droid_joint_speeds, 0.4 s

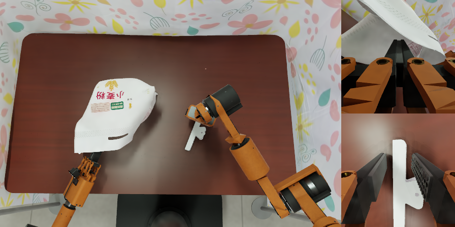R joints 127 -97 -123 -72 5 100 54, 419 -95 25, 19 -6 -98, -35 -94 -1, 33. L joints -49 -100 85 -89 -136 57 108, 304 229 96, 91 -41 10, -36 -62 69, 0. Camera 180 2 1048, 24 1 -97, 2 -100 0

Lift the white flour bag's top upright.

[0.00, 0.00, 0.00, 0.03, 0.00, -0.03, 0.00, 0.53, 0.08, 0.09, 0.13, -0.19, -0.10, -0.15, 0.05, 1.00]
